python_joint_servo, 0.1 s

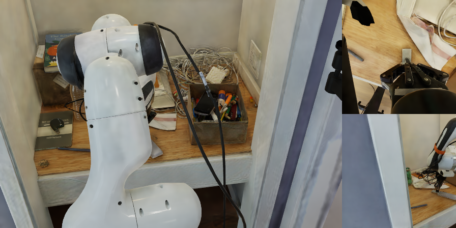R joints 12 37 -11 -113 29 156 130, 647 6 28, 16 9 -98, 48 -88 0, 0. Camera -445 -40 961, 78 -5 -62, -7 -100 0
arm.servo_j([0.203, 0.654, -0.197, -1.965, 0.501, 2.722, 2.265])
arm.gripper.move(0.000)

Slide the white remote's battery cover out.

arm.servo_j([0.205, 0.718, -0.197, -1.921, 0.502, 2.727, 2.278])
